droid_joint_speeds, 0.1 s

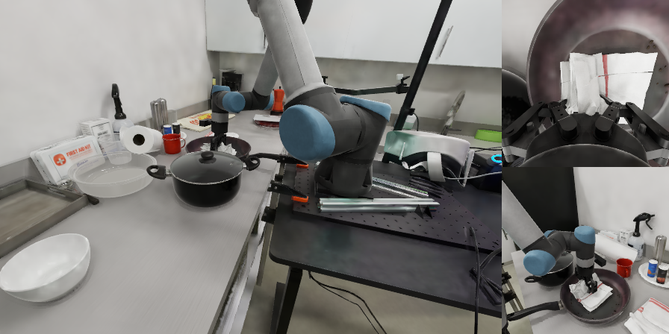R joints -225 -50 112 -146 -85 -47, 487 -271 37, 0 14 -99, 2 -99 -14, 53. Camera 140 558 444, 20 -87 -46, -97 -25 6

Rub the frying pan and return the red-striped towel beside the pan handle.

[0.03, -0.02, 0.03, -0.02, 0.00, 0.03, 0.85]
